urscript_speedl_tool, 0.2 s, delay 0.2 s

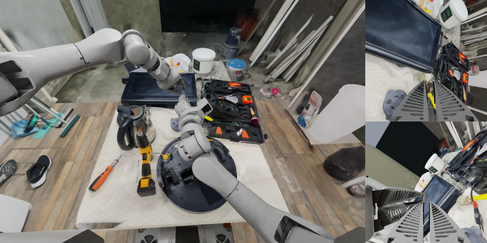R 13 464 554, -8 26 96, 59 79 -16, 13. L -1 461 610, 43 80 42, 81 -55 22, 18. Base. Head 0 50. Camera 650, 1 76 65, 100 -1 0

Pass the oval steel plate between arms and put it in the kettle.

speedl(in_tool([0.019, -0.012, 0.034, 0.01, 0.03, -0.01]), a=5) # right
rq_move(242) # right
speedl(in_tool([0.000, 0.000, 0.000, 0.00, 0.00, 0.00]), a=5) # left
rq_move(231) # left
set_base([0.000, 0.000, 0.00])
set_head([0.00, 0.00])
